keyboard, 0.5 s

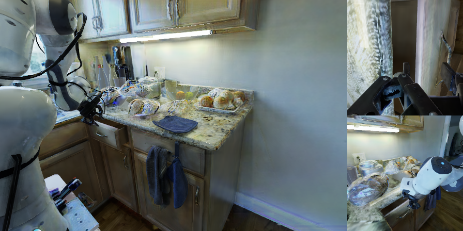R -475 390 966, 29 86 43, -51 52 -69, 48. Camera 367, -1 35 94, 100 4 0

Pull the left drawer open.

> d16 f2 w7 k2 j1 x1
